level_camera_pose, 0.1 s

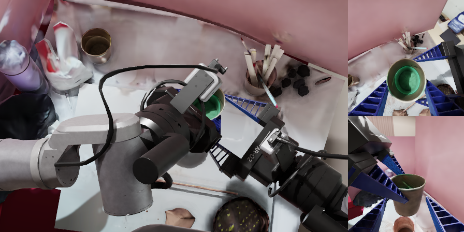R 68 965 239, -80 0 60, 60 0 80, 76. L 51 947 251, 45 74 49, 74 0 -68, 61. Camera 1230, 0 97 24, 100 0 0
R517741310420500560560500580076 L513737313545574549574500432061

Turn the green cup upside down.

R516742311420500560560500580076 L513737313545574549574500432059
